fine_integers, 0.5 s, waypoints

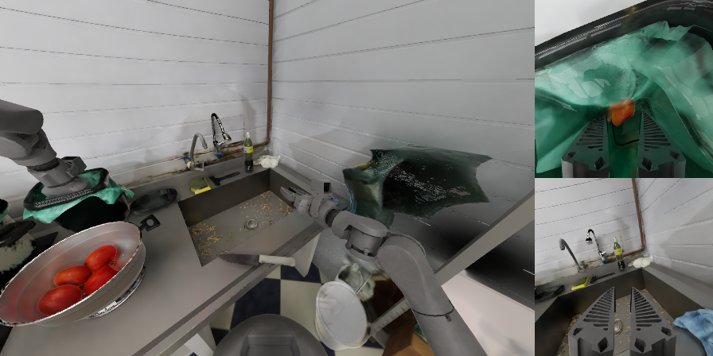R 560 -63 126, 86 44 -25, 38 -89 -25, 35. L 499 736 72, 22 22 -95, 33 -93 -14, 75. Base. Camera 48 25 514, 84 -1 -54, 0 -100 1
55988,-6294,12614,-21733,-2293,-15827,3450,49895,73612,7205,-28965,-4634,-3826,7487,0,0,0

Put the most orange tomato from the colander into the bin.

55988,-6283,12609,-21711,-2305,-15824,3594,47828,72304,21939,-27679,-1616,-4774,7584,0,0,1
